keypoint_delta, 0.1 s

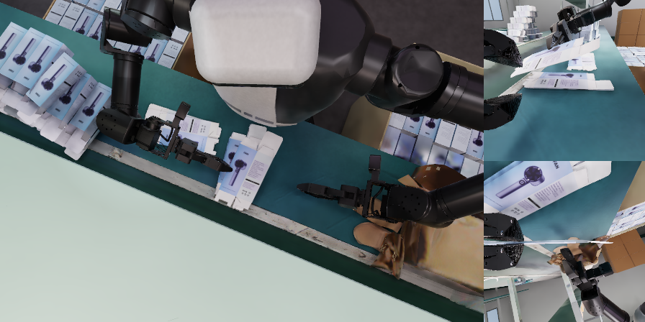R -35 914 146, 90 24 -36, 8 -91 -42, 1. L 187 915 86, -87 44 23, 43 90 -10, 39. Camera 1015, 0 98 18, 100 0 0

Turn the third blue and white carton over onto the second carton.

R490509516496521515503528527 L489509519489485501499491499
